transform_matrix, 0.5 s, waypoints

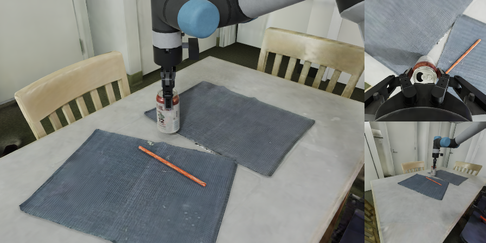R 701 -66 122, 0 0 -100, -64 76 0, 63. Camera 174 501 556, 54 -64 -55, -76 -65 0
matrix: -0.764 -0.645 -0.003 0.701 -0.645 0.764 0.004 -0.066 0.000 0.005 -1.000 0.122; gripper: 0.063

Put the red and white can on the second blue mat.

matrix: -0.993 -0.115 0.004 0.684 -0.115 0.993 0.000 -0.138 -0.004 0.000 -1.000 0.124
